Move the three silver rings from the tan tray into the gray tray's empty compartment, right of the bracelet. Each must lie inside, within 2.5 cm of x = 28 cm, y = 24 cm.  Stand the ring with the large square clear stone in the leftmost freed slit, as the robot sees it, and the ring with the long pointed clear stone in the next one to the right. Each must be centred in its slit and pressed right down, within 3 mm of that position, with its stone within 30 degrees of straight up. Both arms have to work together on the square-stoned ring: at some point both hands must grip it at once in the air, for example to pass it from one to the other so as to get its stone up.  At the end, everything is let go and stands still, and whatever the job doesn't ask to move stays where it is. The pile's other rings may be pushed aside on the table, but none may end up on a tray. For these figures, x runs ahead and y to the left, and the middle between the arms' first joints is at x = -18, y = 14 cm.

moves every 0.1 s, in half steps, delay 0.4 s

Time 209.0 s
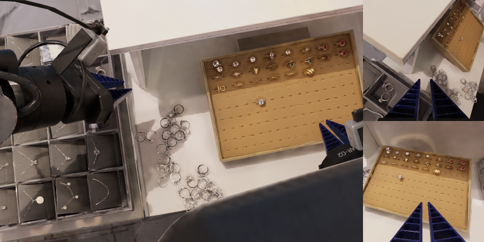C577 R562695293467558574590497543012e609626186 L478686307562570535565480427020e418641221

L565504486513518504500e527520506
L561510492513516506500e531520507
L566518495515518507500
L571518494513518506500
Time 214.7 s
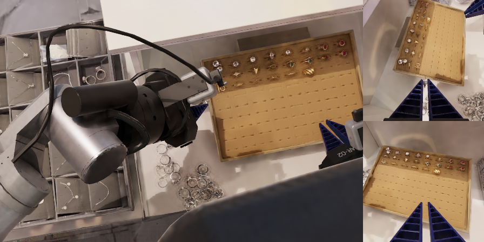C577 R562695293467558574590497543012e609626186 L510690301564569533538509408010e423642229

L441488501489486495491
L425486506487482494491
R483506493497494497500 L428492511483480493491
R465510483495488494500 L425498519481478492491
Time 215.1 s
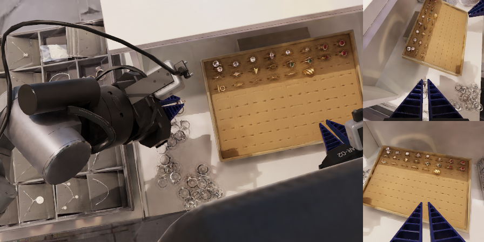C577 R562695293467558574590497543012e609626186 L499686300564569533546500411010e416638224

R467506486497488495500 L442502518487482494491
R458510481495484494500 L453508523489482495491
R441514476494476492500 L458512527485480493491
R437514474494476492500 L460512529485482493491
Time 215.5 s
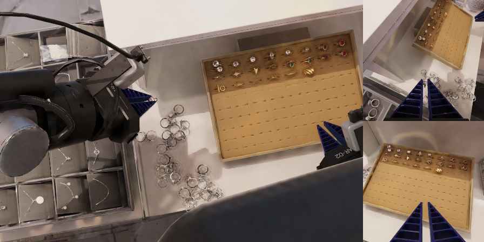C577 R559696292465561572588495547012e609627187 L485684302563570534557487419010e413636221

R439514475494478492500 L465514533485482493491
R435514472492476491500 L464518537483480493491
R437512474494476492500 L466516536485482493491
R437512474494476492500 L469518534487482494491
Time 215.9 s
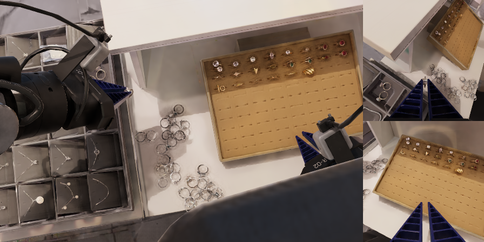C577 R551699288460565565582493557012e609629189 L477686306562570535566479428010e412635221

R435516472492476491500 L469522532485482493491e520508523
R437512474494478492500 L470520529487484494491
R437514474494478492500 L477520522493488496491
R435516472492476491500 L483524514495494496491
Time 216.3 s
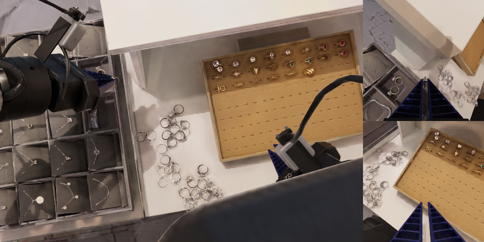C577 R538702282455571555571491570012e608635195 L470690312561571536573468439010e414635226

R441514476494476492500 L486524510497496497491
R439516473494476492500 L488522507
R436518470492476491500 L490524505
R439516473492478491500 L494522505
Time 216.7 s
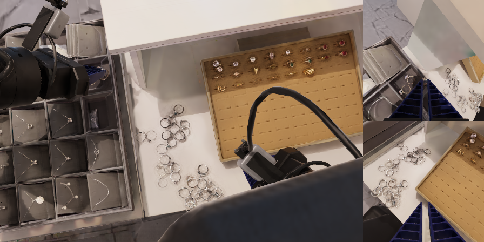C577 R526705277452576543558491581012e604643201 L465694317560571536577461449010e417636229

R454526488495486494500 L497512503
R465536498499492498500
R484530499
R494512498 L500498500500500500514
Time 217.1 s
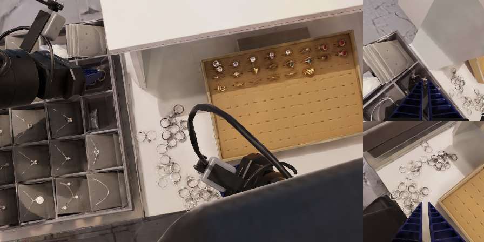C577 R513708271450581531543492590012e597651209 L463699318560571536577460450010e419636231

Re505502512 L500498500500500500511
Re505502512 L500500500500500500508
hold
hold
